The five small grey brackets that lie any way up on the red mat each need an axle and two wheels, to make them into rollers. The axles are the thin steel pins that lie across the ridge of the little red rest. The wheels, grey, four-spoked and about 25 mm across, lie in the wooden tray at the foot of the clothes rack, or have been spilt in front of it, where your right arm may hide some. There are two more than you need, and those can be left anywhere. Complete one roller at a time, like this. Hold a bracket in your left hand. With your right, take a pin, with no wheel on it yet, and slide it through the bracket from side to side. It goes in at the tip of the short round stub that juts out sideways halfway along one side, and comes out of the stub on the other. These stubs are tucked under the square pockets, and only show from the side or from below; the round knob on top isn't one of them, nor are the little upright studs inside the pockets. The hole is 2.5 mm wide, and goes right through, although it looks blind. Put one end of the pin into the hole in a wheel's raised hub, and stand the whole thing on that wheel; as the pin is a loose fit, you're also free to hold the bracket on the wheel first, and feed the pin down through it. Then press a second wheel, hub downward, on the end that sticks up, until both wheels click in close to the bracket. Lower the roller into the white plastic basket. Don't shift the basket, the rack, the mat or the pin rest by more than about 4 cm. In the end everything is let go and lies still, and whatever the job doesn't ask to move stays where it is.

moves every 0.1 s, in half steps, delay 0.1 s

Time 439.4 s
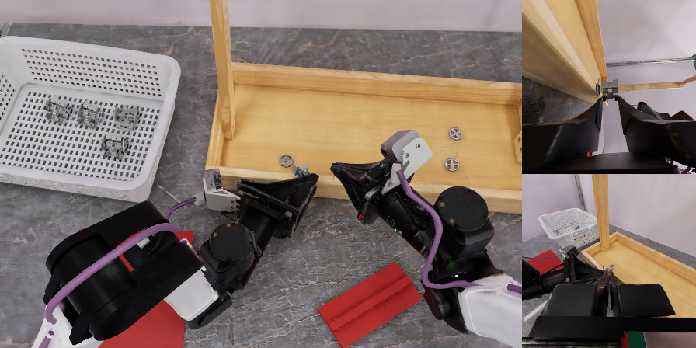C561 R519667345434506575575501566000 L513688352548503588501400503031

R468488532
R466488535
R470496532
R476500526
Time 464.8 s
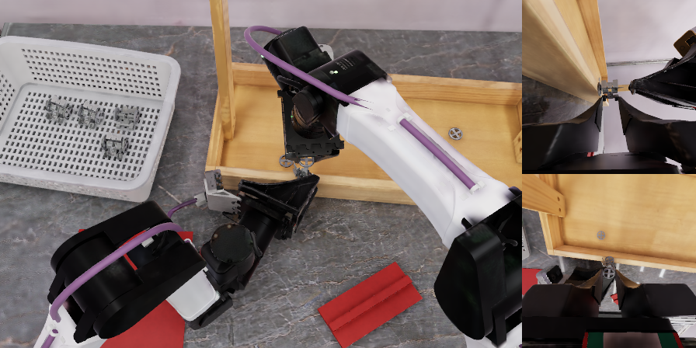C561 R510678357498593538600500506024 L513688352548502588500400503031

hold
hold
hold
hold
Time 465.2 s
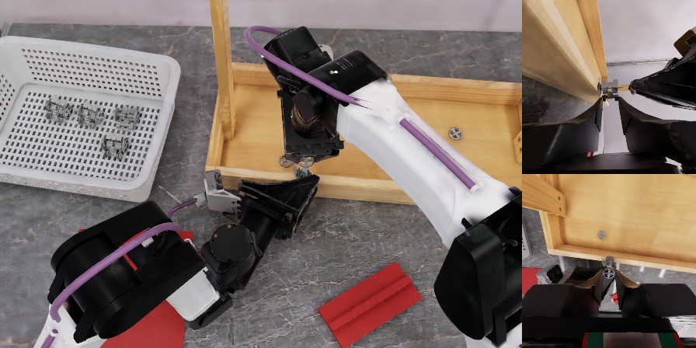C561 R510678357497593537600500507024 L513688352548502588500400503031

R502502501
R507504502
R507504502
R507504502
R505502503
R505500503
R503500503
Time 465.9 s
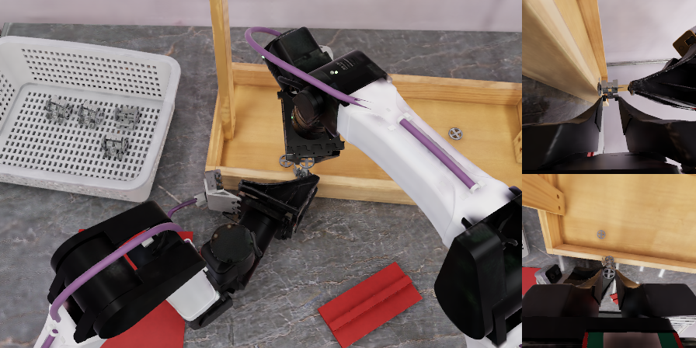C561 R510678357497593537600500507024 L513688352548502588500400503031

hold
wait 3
R501506502
R501512502
R500518500
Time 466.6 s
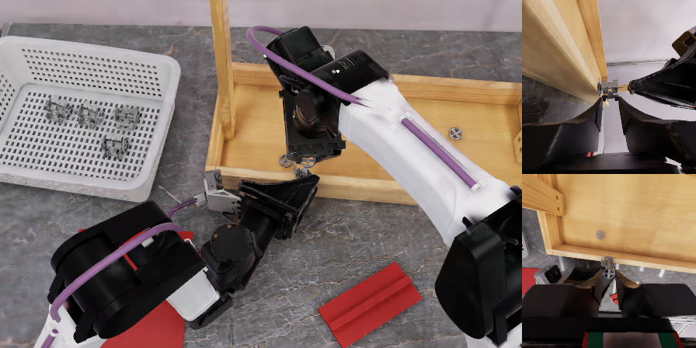C561 R511679357498593537600500507024 L513688352548502588500400503031

R500520500
R499518502
R500518500
R500514500
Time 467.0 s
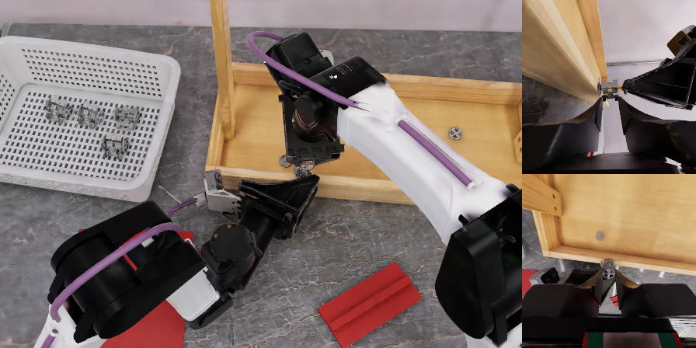C561 R511681358497593537600500507024 L513688352548502588500400503031

R501516498
R502516499
R501516498
R499510498
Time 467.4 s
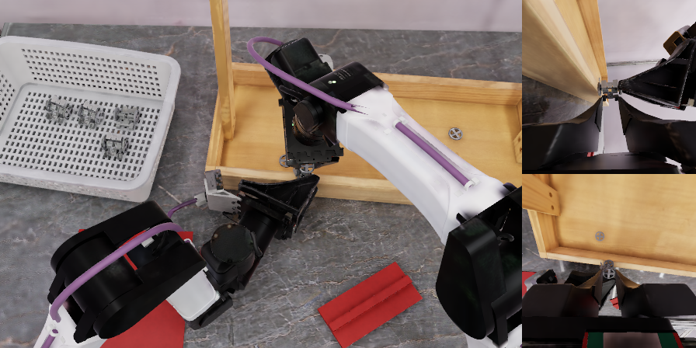C561 R511683358497593537600500507024 L513688352548502588500400503031

R499510498
R499510498
R500510500
R499510498
R499510498
R499510498
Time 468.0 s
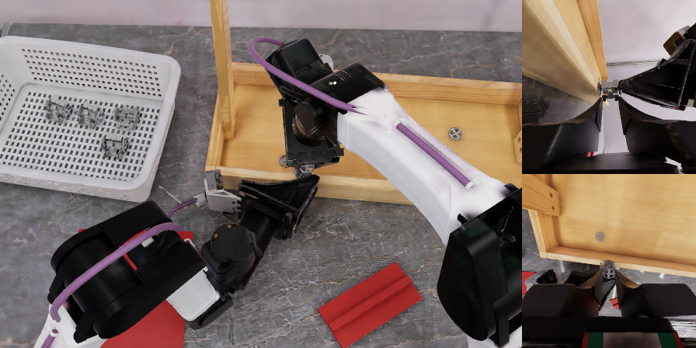C561 R511683358497593538600500507024 L513688352548502588500400503031

R500510500
R499510498
R500504500
R499500498
R500500500498500499514
R500500500498500499513
R500500500498500499512
